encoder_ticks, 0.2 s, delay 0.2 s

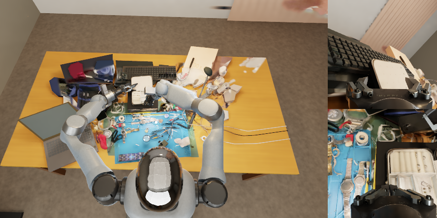R joints -146 -84 90 58 61 -19 -40, 601 135 106, 10 46 -88, 98 8 15, 3. L joints 160 49 -86 -49 -133 -1 46, 745 217 151, 67 -71 -22, -48 -64 60, 81. Camera -50 -6 1313, 45 0 -89, 3 -100 1
389,1090,3078,2704,2740,1834,1595,3,3868,2601,1075,1487,538,2040,2566,81

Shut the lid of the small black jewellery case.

383,1094,3087,2703,2736,1831,1594,0,3856,2640,1127,1515,485,2031,2572,81
